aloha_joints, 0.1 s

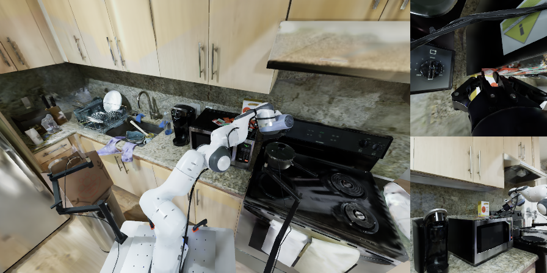R joints -36 51 -27 -47 78 105 -79, 702 -515 305, 79 27 -55, -28 96 6, 31. Camera -406 -220 956, 82 7 -57, 8 -100 0
[-0.637, 0.889, -0.468, -0.812, 1.355, 1.834, -1.386, 0.35]

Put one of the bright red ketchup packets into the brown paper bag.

[-0.659, 0.898, -0.476, -0.743, 1.339, 1.801, -1.339, 0.00]
